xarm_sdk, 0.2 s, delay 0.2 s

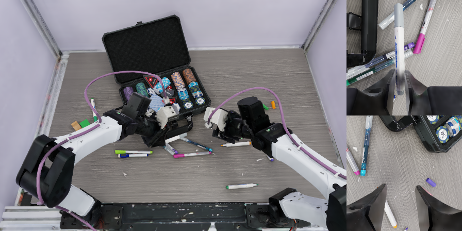R 273 -134 122, 47 59 -66, 88 -28 38, 42. L 247 69 79, 14 -65 -74, -90 -40 18, 12. Camera -159 8 951, 50 2 -86, -1 -100 -3
right.set_servo_cartesian([273.1, -134.2, 122.1, 149.9, -40.8, 92.8])
right.set_gripper_position(416)
left.set_servo_cartesian([247.0, 69.5, 78.6, 166.3, -40.0, -57.3])
left.set_gripper_position(118)

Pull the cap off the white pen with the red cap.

right.set_servo_cartesian([251.4, -95.8, 117.5, 145.0, -39.3, 107.8])
right.set_gripper_position(511)
left.set_servo_cartesian([256.1, 36.9, 99.0, 164.3, -43.6, -77.1])
left.set_gripper_position(0)
